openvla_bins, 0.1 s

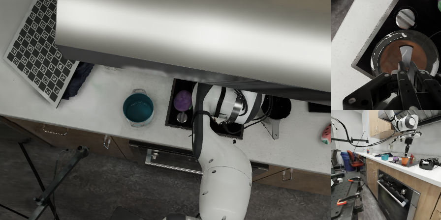R 212 -7 1223, -5 32 95, -40 -87 27, 12. Camera 1269, 0 -29 -96

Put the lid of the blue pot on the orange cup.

128 128 128 128 128 128 0
